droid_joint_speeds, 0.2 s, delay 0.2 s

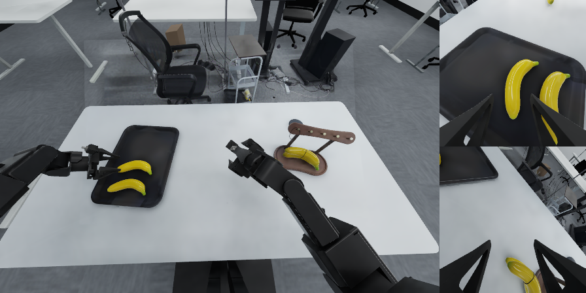R joints 2 14 29 -115 8 21 53, 459 -44 167, 68 36 -64, 69 -60 40, 74. L joints 23 -54 -33 45 -18 -65 46, 462 463 72, 29 -69 -66, -92 -40 2, 63. Torso joints 20. Base. Camera 217 23 626, 51 0 -86, -1 -100 0

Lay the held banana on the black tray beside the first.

[0.00, 0.00, 0.00, 0.00, 0.00, 0.00, 0.00, 0.25, -0.06, -0.29, 0.12, 0.24, 0.13, -0.18, -0.01, 0.36, 0.000, 0.000, 0.000, 0.00]
